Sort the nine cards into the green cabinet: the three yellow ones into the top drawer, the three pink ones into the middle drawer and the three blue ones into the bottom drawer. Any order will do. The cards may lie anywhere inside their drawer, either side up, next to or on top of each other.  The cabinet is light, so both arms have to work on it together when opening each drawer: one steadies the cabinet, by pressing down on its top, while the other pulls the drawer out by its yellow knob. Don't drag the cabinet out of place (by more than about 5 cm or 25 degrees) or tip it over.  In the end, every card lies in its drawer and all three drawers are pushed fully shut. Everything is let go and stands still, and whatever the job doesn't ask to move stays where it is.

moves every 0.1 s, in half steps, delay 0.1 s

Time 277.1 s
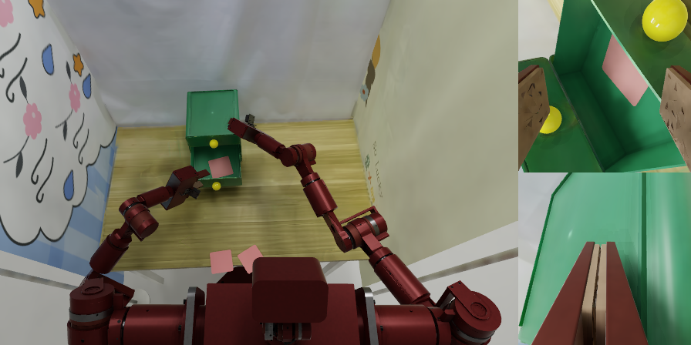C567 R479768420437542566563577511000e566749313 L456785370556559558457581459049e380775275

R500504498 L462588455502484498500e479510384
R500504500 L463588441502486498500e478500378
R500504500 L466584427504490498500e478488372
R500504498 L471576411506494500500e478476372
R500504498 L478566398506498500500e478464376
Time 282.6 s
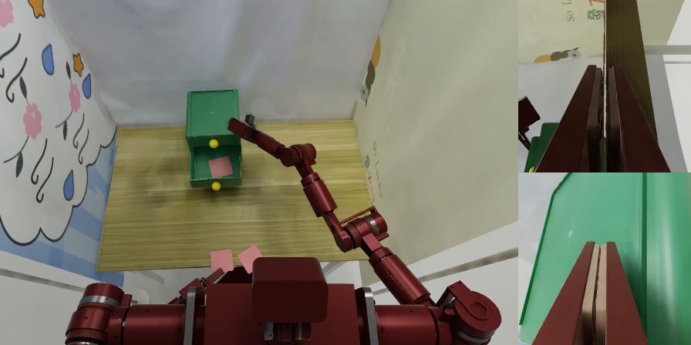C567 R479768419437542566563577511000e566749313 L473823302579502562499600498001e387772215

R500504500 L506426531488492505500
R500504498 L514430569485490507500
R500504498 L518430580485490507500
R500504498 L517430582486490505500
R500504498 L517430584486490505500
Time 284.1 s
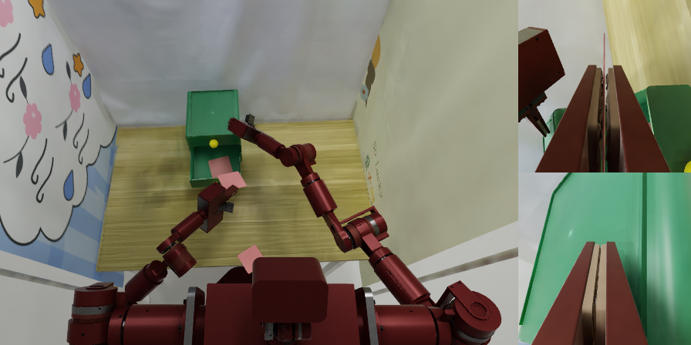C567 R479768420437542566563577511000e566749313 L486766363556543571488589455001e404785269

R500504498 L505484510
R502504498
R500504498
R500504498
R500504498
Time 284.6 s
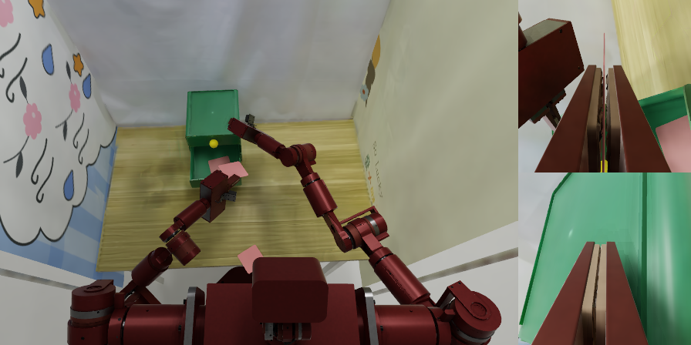C567 R479768420437542566563577511000e566749313 L486764365556543571489589456001e409784279

R500504500
R500504500
R500504498
R500504498
R500504498 L493512513496498502500e498498506
R500504498 L474544546488490503500e497496516
R500504498 L451576578480480504500e496492524
R500504498 L432596595474476504500e495490532
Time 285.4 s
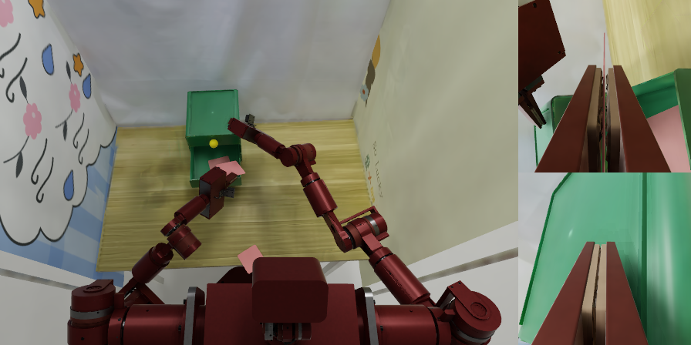C567 R479768420437542566563577511000e566749313 L481774374549551571490584446001e408783281

R500504498 L424596592472474502500e495488534
R500504498 L432578573474476500500e498488530
R500504500 L456548543484486501500e498492520
R500504500 L483518517496494500500e500498506
R500504498 L496502504
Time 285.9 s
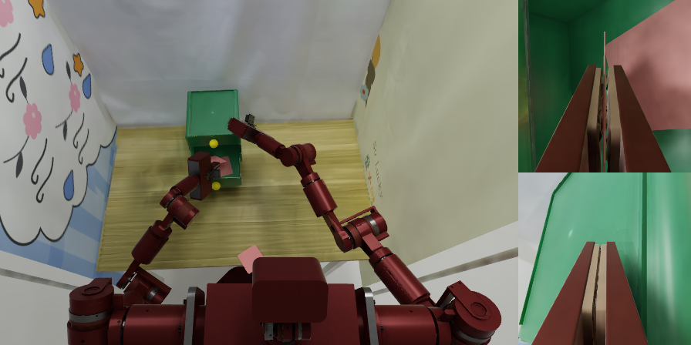C567 R479768420437542566563577511000e566749313 L466791390537564568500573432001e408781287

R500504498
R500504498
R500504498
R502504498
R502506498
R500504500
hold
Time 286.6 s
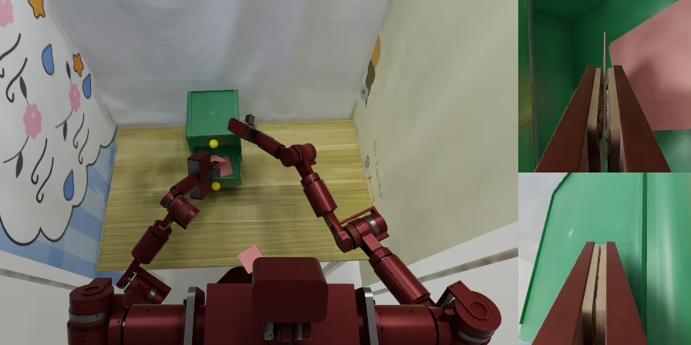C567 R479768419437542566563577511000e566749313 L466791390537563568500573432001e408781287

R500504498
R500504498
R500504500
R500504498 L502500500500500500530
R500504498 L500500500500500500530
R500504498 L500500500500500500509
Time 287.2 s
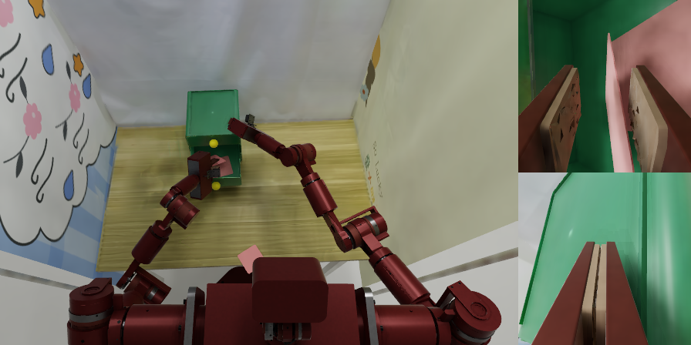C567 R479768420437542566563577511000e566749313 L466791390537563568500573432030e408781287

R500504498
R500504500
R500506498
R500504498 L483466468
R500504498 L467432439
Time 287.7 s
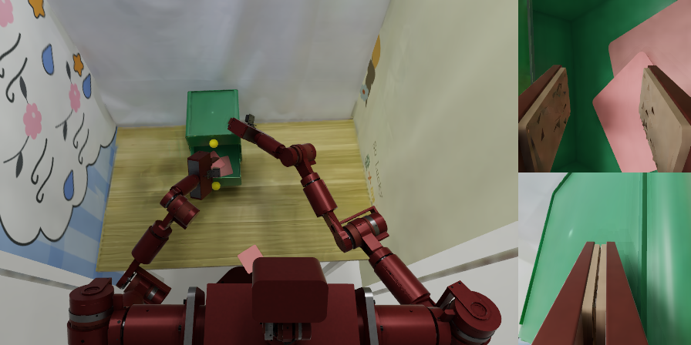C567 R479768420437541566563577511000e566749313 L466787387537563568501573432030e406781286

R500504498 L485440437506514500520
R500504498 L507452444512526503520
R500504498 L506476470508514501500
R500504500 L500496494
R500504498
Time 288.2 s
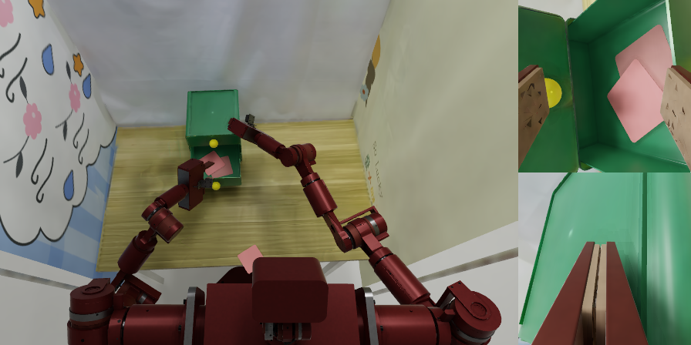C567 R479768420437542566563577511000e566749313 L464777376544560567493577437050e401781283

R500504498
R500504498
R500504498
R500504498
R500504498
R500504500 L500504498e498500498
R500504500 L497518492502502502500e491504481
R500504498 L493536483504502504500e485510459
R500504498 L492554473505504506500e479512438
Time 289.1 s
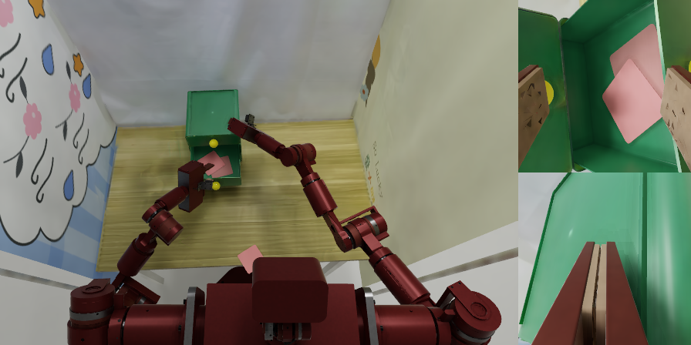C567 R479768420437542566563577511000e566749313 L463781375544559568492578438050e398782277

R502504498 L493566461507506507500e470512419
R500504498 L494574447509510507500e466508405
R500504500 L498578430511514509500e461500392
R500504500 L503578412511516511500e459490386
R500504498 L509576394511520511500e457480382
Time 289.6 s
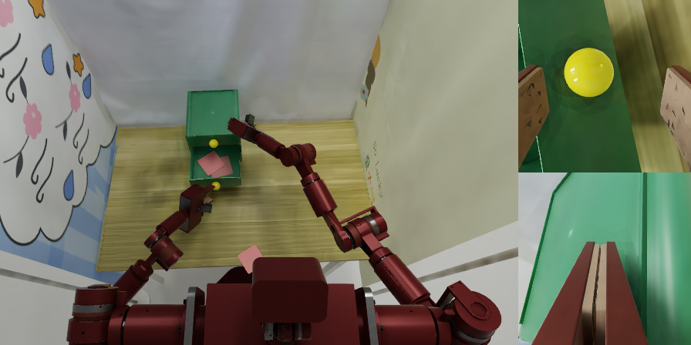C567 R479769420437542566563577511000e566749313 L463800359547555569479583448050e390782253

R500504498 L516568379511524507500e457468382
R500504498 L523558363510526505500e457456386
R500504498 L530544354508528503500e458448394
R500504498 L534530348508530501500e462442405
R500504498 L534516350508530499500e465438415
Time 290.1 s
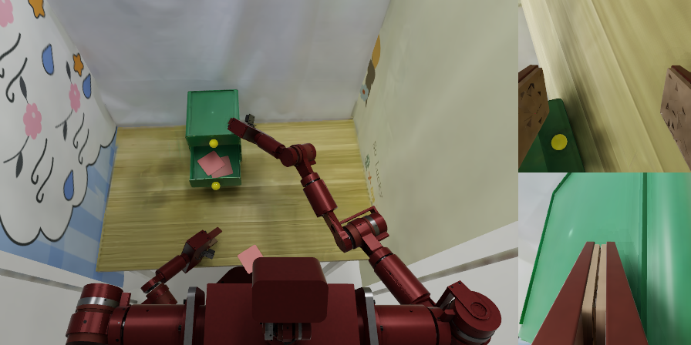C567 R479768420437542566563577511000e566749313 L470813322562550561464586465050e379771225

R500504500 L534504358506528495500e468438429
R500504500 L530494372503524492500e472444444
R500504498 L525488392502518494500e477452458
R500504498 L519488419500512494500e484462471
R502504498 L510492453502510498500e491478483
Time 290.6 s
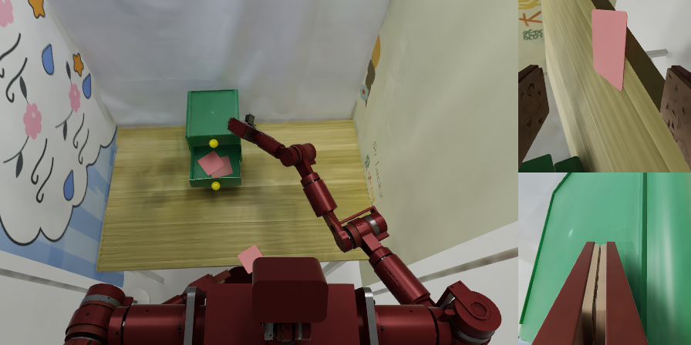C567 R479769420437542566563577511000e566749313 L478811291576544549463590477050e372759210

R502504498 L503498484e497492494
R500504498
R500504500
R500504500
R500504498
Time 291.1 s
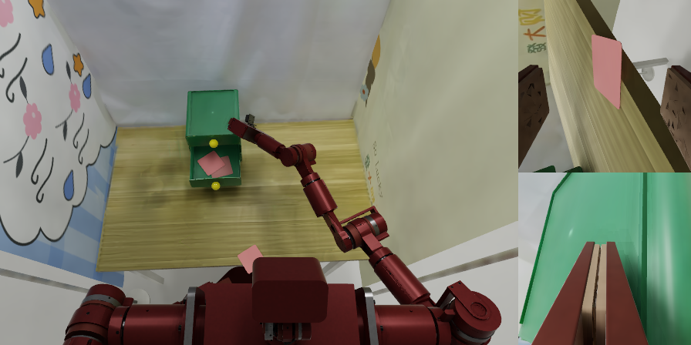C567 R479768420437542566563577511000e566749313 L478811289576544547463590477050e371757208

R500504498
R500504498
R500504500
R500504500
R500504498
R500504498 L504504500502500498500e504502500
R502504498 L514512505504500494500e514514503
R500504498 L527524510505502490500e525528510
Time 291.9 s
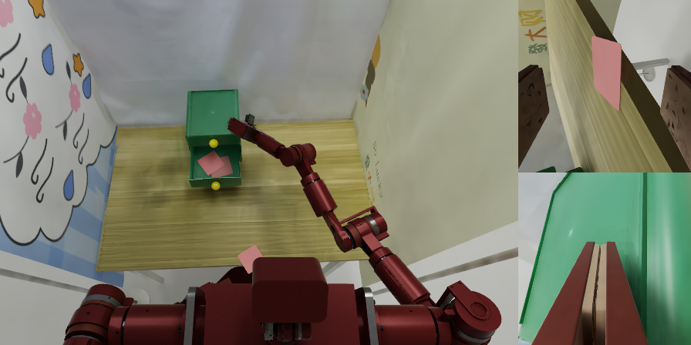C567 R479768419437542566563577511000e566749313 L479813288577542548464591478050e374759209

R500504500 L539534517507502485500e537540517
R500504500 L544538524512500481500e549548520
R500504498 L548534528514500479500e554550526
R500504498 L550532532512500477500e556552533
R500504498 L547526534514500477500e557550539
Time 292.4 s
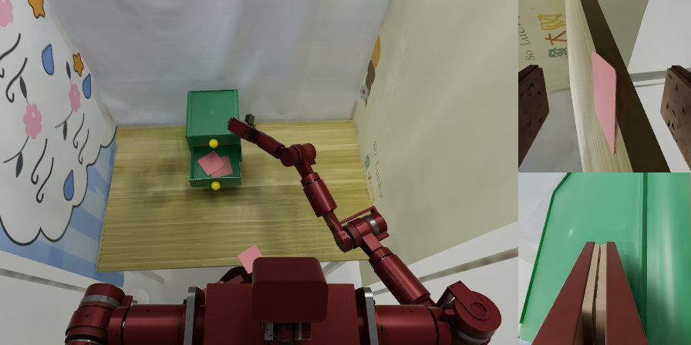C567 R479768420437542566563577511000e566749313 L491823295584523550481597488050e385770215

R500504498 L542518531514498477500e555544539
R500504498 L536512531514498479500e551538538
R500504498 L528508528511498483500e545530534
R500504498 L520504520509498487500e534520527
R500504500 L513500511505500492500e519512516
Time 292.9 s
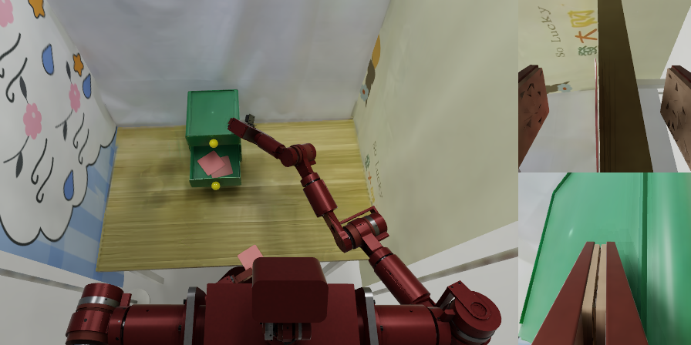C567 R479768420437541566563577511000e566749313 L500826301585502553498600499050e397779223

R500504500 L503498506e506504504
R500504498
R500504498
R500504498
R500504498
R500504498
R500504498
R500504498
R500504498
R500504498 L500500500500500500460
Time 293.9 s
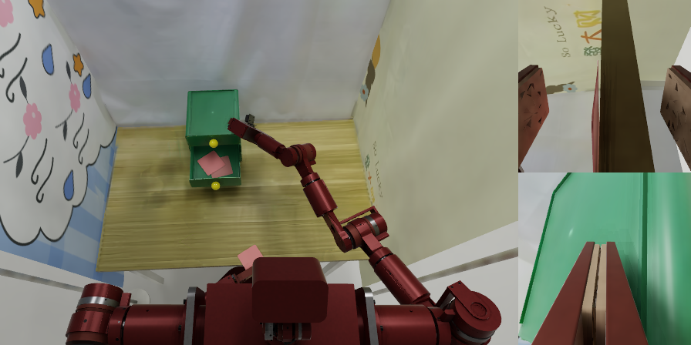C567 R479768420437542566563577511000e566749313 L500826302585501552499600500050e399780225

R502504500 L500500500500500500460
R500504500 L500500500500500500476
R500504498 L500500500500500500486
R500504498
R500504498
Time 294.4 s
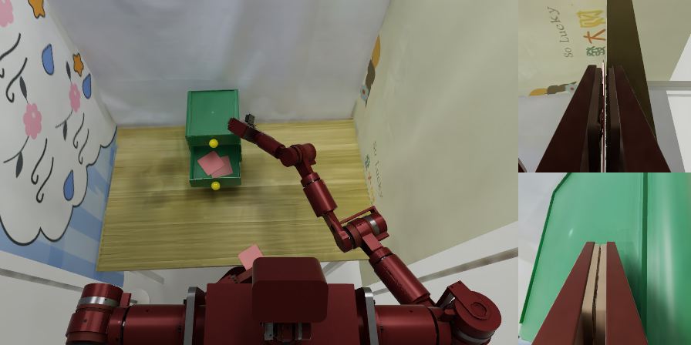C567 R479768420437541566563577511000e566749313 L501825302585500552500600500001e398779223

R500504498
R500504500 L500468496494494503500
R500504500 L500432494490488505500
R500504498 L494430526490486503500
R500504498 L487440561490488501500
R500504498 L486438573490490501500
R502504498 L486438573492490501500
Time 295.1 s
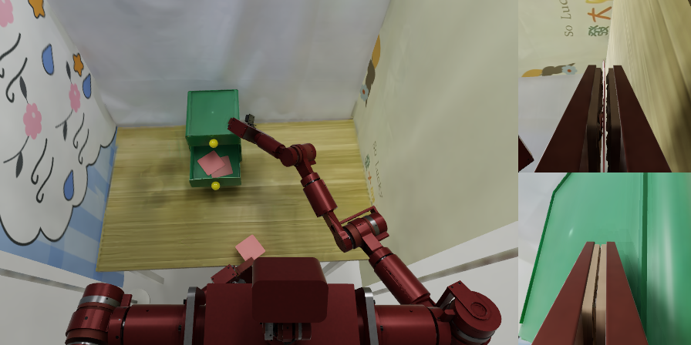C567 R479768420437541566563577511000e566749313 L499808312579508561497599490001e398777218

R500504498 L486438573492488501500
R500504498 L486438575490488501500
R500504500 L486438573490490501500
R500504500 L486436573492490501500
R500504498 L486436575492488501500
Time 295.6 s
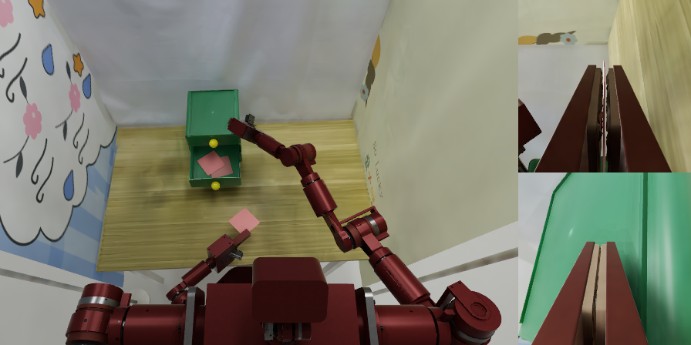C567 R479768420437542566563577511000e566749313 L495792333572516568497598480001e400781226

R500504498 L486436575492488501500
R500504498 L488434575492490501500
R500504498 L488434575492490501500
R500504498 L488434575492488501500
R500504498 L488434575492488501500
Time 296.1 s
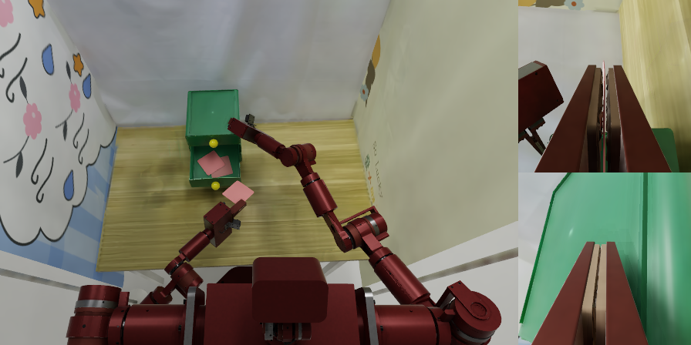C567 R479768420437542566563577511000e566749313 L491775353563524574498596470001e407786242

R500504498 L493460542496494500500
R500504498 L499488510
R500504500
R500504500
R500504498
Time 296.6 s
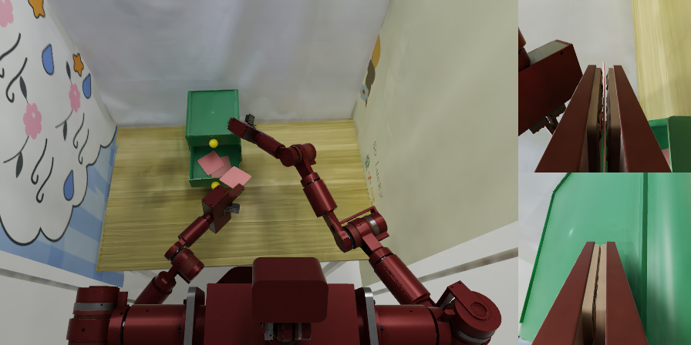C567 R479768420437542566563577511000e566749313 L490769359561524575500595469001e413788253

R500504498
R500504498
R500504498
R500504498 L488508521496494502500e509502511
R502504498 L456534577487478507500e537502537
R500504498 L420560626475460510500e567500566
R500504500 L407570635463450507500e587492585
R500504500 L419570612458452503500e591484588
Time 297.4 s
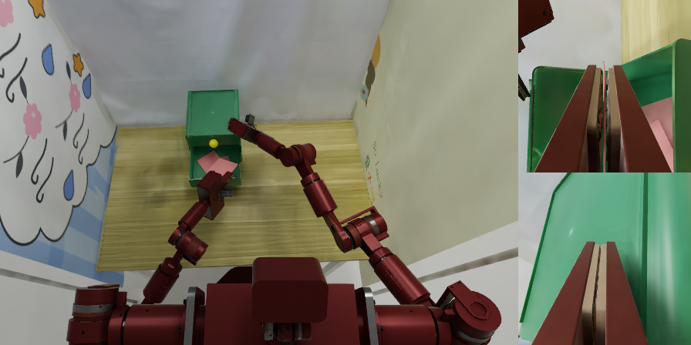C567 R479768419437542566563577511000e566749313 L474783381537543582505587452001e422787262

R500504498 L444560574462464499500e578478573
R500504498 L475536536476478496500e551484544
R500504498 L495510512492492497500e519492518
R500504498 L500498504
R500504500
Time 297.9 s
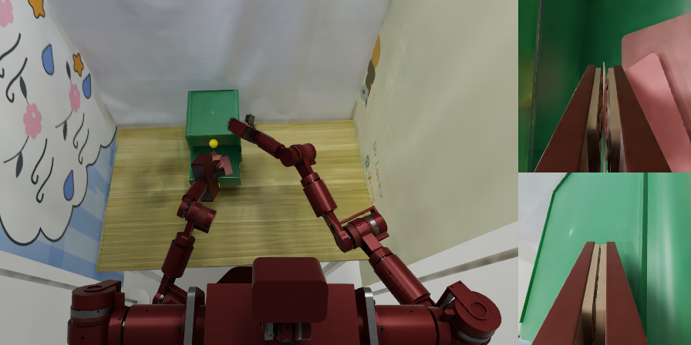C567 R479768419437542566563577511000e566749313 L467791391523558578517577438001e435784274

R500504500
R500504498
R502504498
R500504498
R500504498
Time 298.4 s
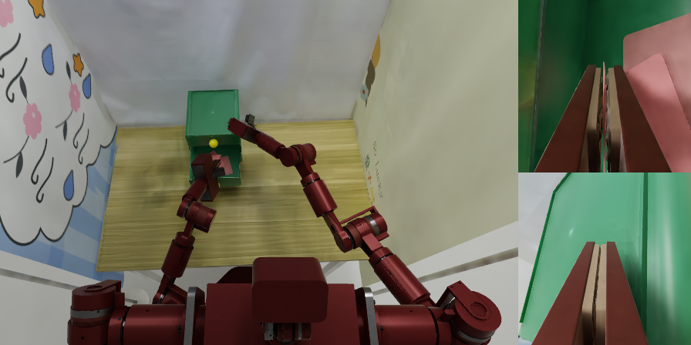C567 R479768419437542566563577511000e566749313 L467791391523558578517577438001e435784274

R500504500
R500504500 L500500500500500500530
R500504498 L500500500500500500530
R500504498 L500500500500500500509
R500504498
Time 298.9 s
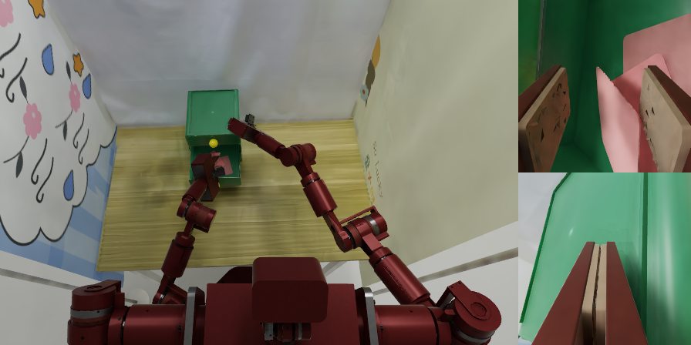C567 R479769420437542566563577511000e566749313 L467791392523558578517577438030e435784274

R500504498
R500504498
R500504498 L489468465
R500504498 L480438430
R500504500 L483426440500500500470e469502510
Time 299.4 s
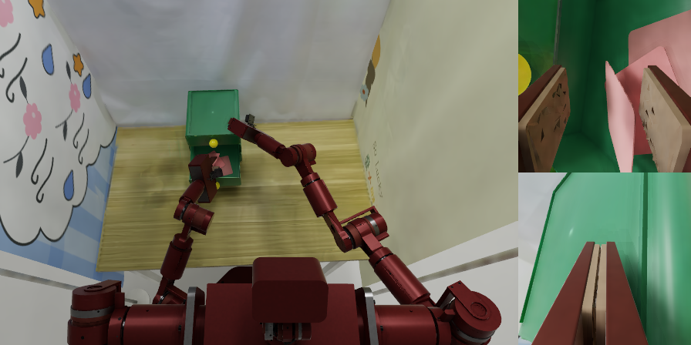C567 R479769420438542566563577511000e566749313 L464784385523558578516577438030e434785274

R500506498 L487422459498500500470e461496541
R500504498 L491454481
R500504498 L500488498
R500504498
R500504500
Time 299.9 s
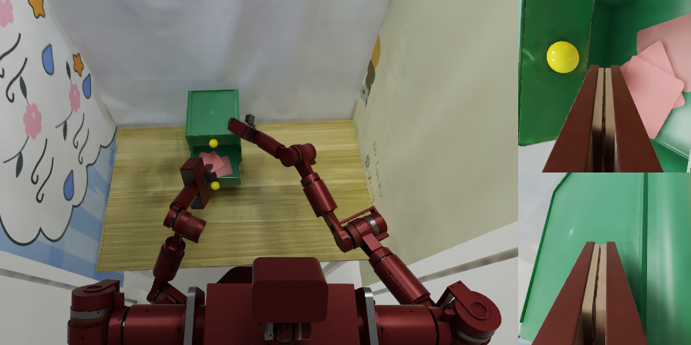C567 R479768420438542566563577511000e566749313 L463774379523558578516577438000e429785274

R500504498
R500504498
R500504498
R500504498
R502504500 L490514495502496504500e491504487
R500504498 L471542482503490516500e469514457
R500504498 L461570463506488529500e450518430
R500504500 L466576449509492533500e441516413
R500504498 L480566444510498529500e445510417
R500504498 L495542457507502519500e462504445
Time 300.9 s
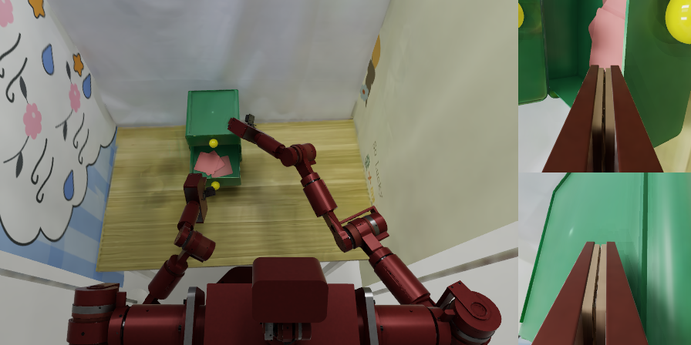C567 R479768420437542566563577511000e566749313 L456789369504556583503583444000e421788262

R500504498 L500518480501502508500e486500479
R500504498 L500504496
R500504498
R500504498
R500504500
R500504500
R500504498
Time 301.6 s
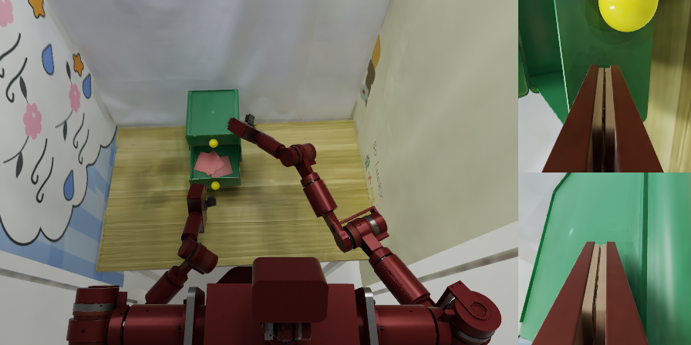C567 R479768420437542566563577511000e566749313 L456792367503556583500583444000e417788256

R500504498
R500504498
R500504498 L498512500502500506500e492500497
R500504498 L492536499503502516500e479500492
R502504500 L492540499505502518500e477498492
R500504498 L496520500501502510500e488500497
R500504498
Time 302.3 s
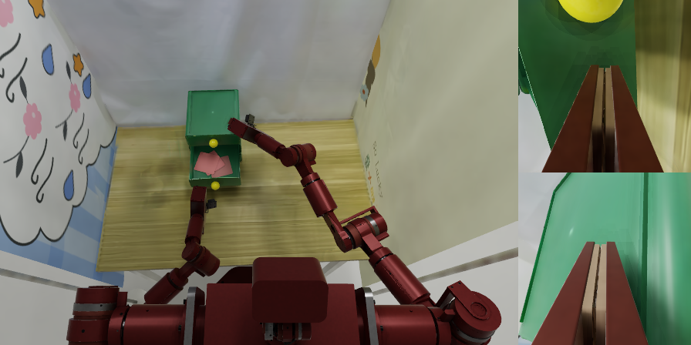C567 R479769420437542566563577511000e566749313 L455797367499554584490584446000e414788256

R500504498
R500504498
R500504498
R500504500
R500504500
R500504498
R500504498
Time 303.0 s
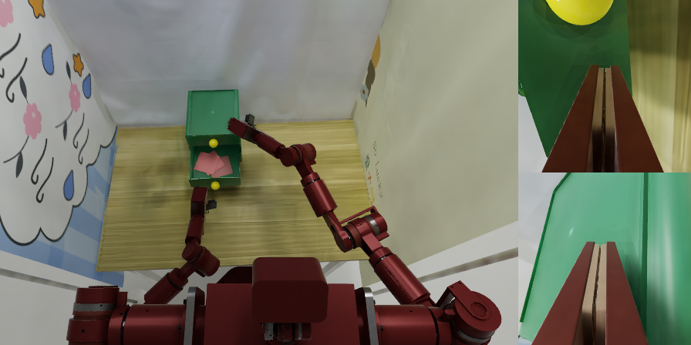C567 R479769420437542566563577511000e566749313 L455797367499554584490584446000e414787259

R500504498 L501502516e501500512
R502504498 L501508558502500502500e502498548
R500504498 L497510608502502504500e503492589
R500504500 L489502638e503482615
R500504500 L482490643500498498500e503474617
R500504498 L482482623e504470599
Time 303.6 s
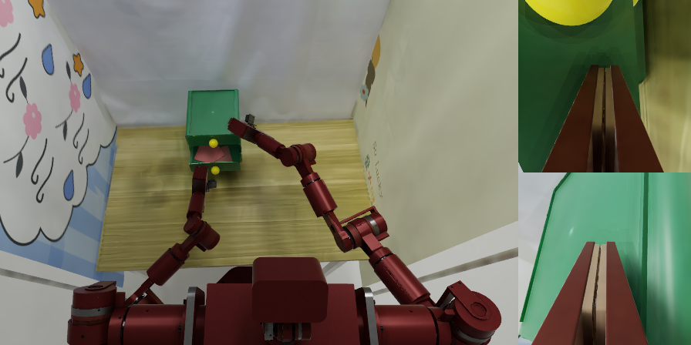C567 R479768420437542566563577511000e566749313 L452800394498555584489583446000e414785275

R500504498 L488482577502498496500e501478562
R500504498 L496490530e500492522
R500504500 L500498506
R500504498
R500504498
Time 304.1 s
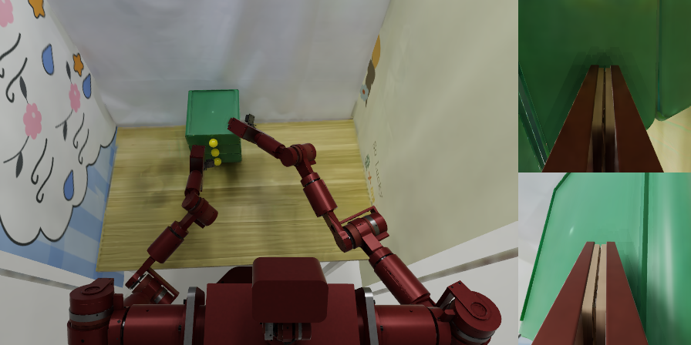C567 R479768420437542566563577511000e566749313 L451797405498553585491584447000e415782285

R500506498
R500504498
hold
R500504500
R500504500
R500504498 L503470468
L505440436
R500504498 L506434422500500500540
R500504498 L509434416500500500540
R500504498 L506466450498500500540
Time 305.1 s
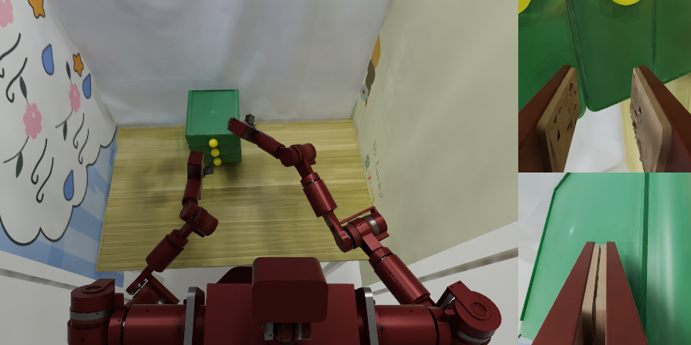C567 R479768420437541566563577511000e566749313 L452783389498553585491584447040e415783282

R502504498 L501496488498500500534
R500504498 L500500500500500500516
R500504500
R500504500
R500504498
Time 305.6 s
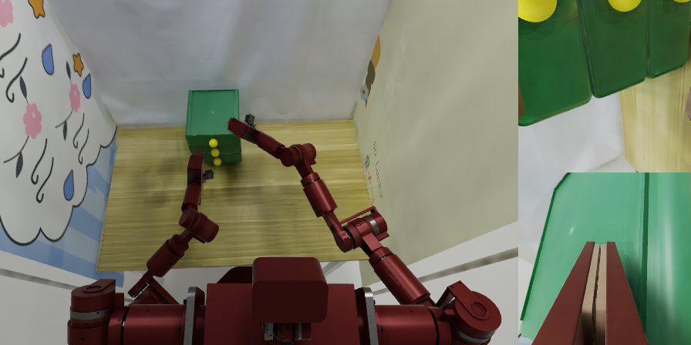C567 R479768420437542566563577511000e566749313 L453782387498553584491584447073e417784280

R500504498
R500504498
R500478498502498506500e502502498
R498430498503496516500e502502498
R500420500503496518500e502500500
R502460500503498508500e500500500
R502492500
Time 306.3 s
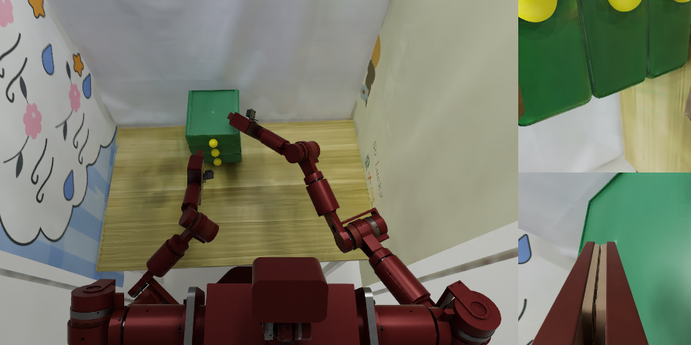C567 R479758419432535565556582514000e566750313 L453782387498553584491584447073e417784280

hold
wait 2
R500500500500500500540
R500500500500500500540
R500500500500500500540
R498500500500500500534
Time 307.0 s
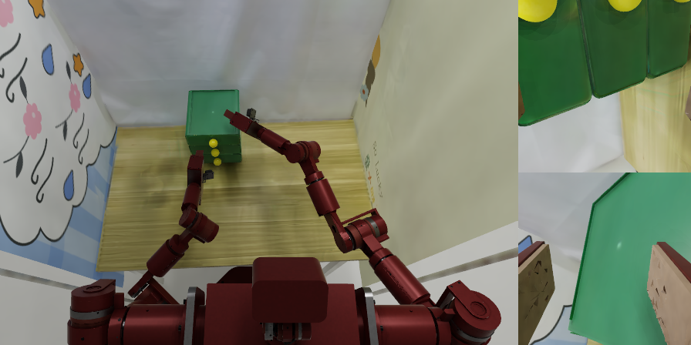C567 R479758419432535565556582514058e566750313 L453782387498553584491584447073e417784280

R500500500500500500516
hold
hold
hold
hold
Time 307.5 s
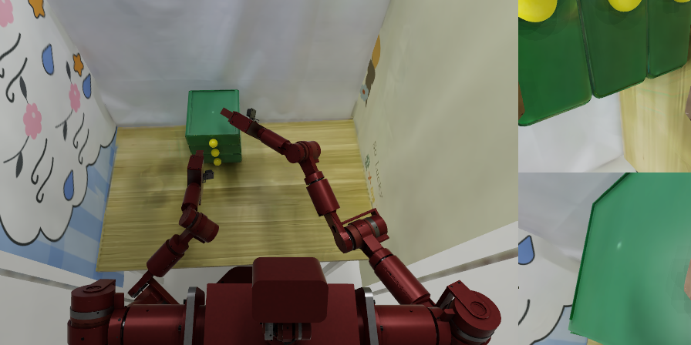C567 R479758419432535565556582514074e566750313 L453782387498553584491584447073e417784280

hold
hold
hold
hold
hold
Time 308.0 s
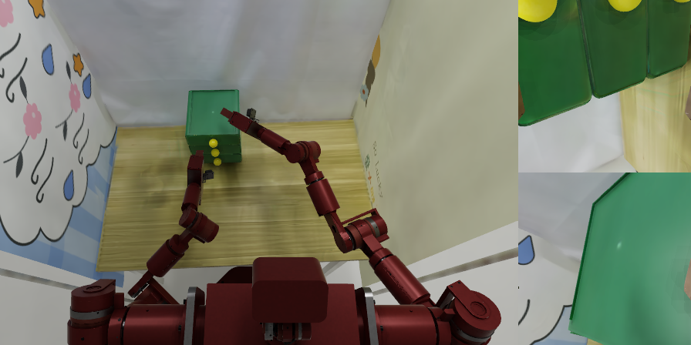C567 R479758419432535565556582514074e566750313 L453782387498553584491584447073e417784280

hold
hold
hold
hold
hold
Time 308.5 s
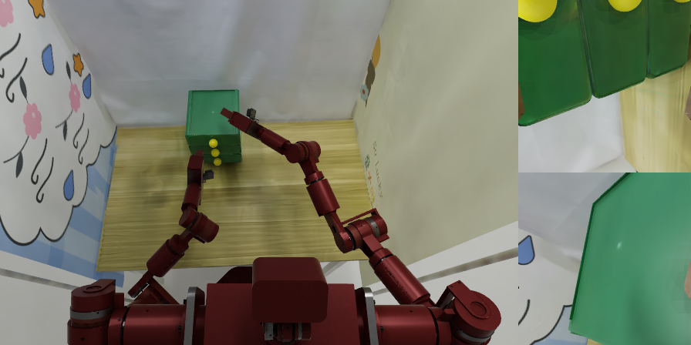C567 R479758419432535565556582514074e566750313 L453782387498553584491584447073e417784280

done
